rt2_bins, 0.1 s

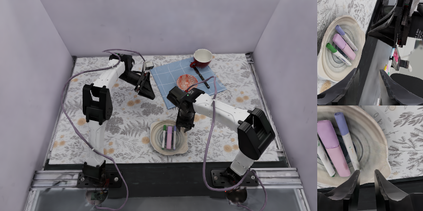R 208 -81 91, 14 0 -99, -24 -97 -3, 17. L 346 58 169, -29 -88 -37, -30 -28 91, 25. Camera -179 13 943, 52 2 -86, -1 -100 -3

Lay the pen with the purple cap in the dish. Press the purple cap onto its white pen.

0 128 119 128 128 128 121 210 128 128 128 128 128 128 185
